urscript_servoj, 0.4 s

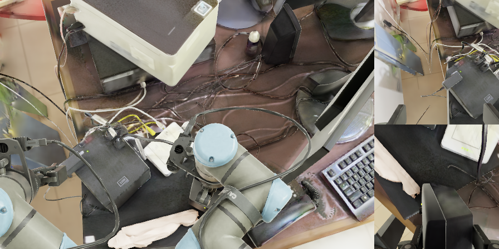R joints -50 -67 -116 -88 88 -19, 341 -106 283, 4 -3 -100, 85 -53 5, 58. L joints -46 -55 -109 -85 72 42, 379 261 428, 47 -1 -88, -3 -100 0, 88. Camera 62 -8 1461, 34 -5 -94, -14 -99 0
servoj([-0.8763, -1.1685, -2.0183, -1.5418, 1.5274, -0.3261]) # right
rq_move(86) # right
servoj([-0.8053, -0.9585, -1.9107, -1.4903, 1.2529, 0.7255]) # left
rq_move(0) # left

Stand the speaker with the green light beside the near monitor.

servoj([-0.8772, -1.1675, -1.9957, -1.5631, 1.5273, -0.3282]) # right
rq_move(166) # right
